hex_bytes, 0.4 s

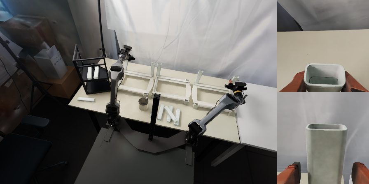R 830 895 906, 23 1 97, 97 -1 -23, 57. L -109 855 1191, 4 73 69, 96 17 -24, 36. Camera 1048, 0 75 66, 100 0 0

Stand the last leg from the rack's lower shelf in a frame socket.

7DF7D25EB7E57BF7FE69375375179876E92577CFFF
